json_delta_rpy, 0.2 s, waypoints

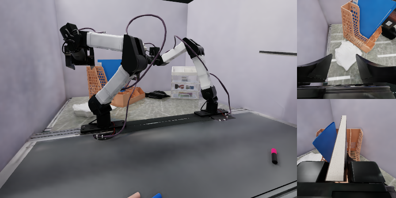R 487 52 295, 70 71 9, 72 -70 1, 12. L 230 392 282, 95 -6 -30, -7 -100 0, 86. Camera -677 316 307, 92 -31 -24, -32 -95 0

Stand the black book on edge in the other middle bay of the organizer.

{"right": {"position": {"x": 38.3, "y": 46.2, "z": -34.2}, "rotation": {"roll": -3.4, "pitch": 4.2, "yaw": -0.4}, "grip": 0.00}, "left": {"position": {"x": 0.1, "y": 0.1, "z": 0.1}, "grip": 1.00}}
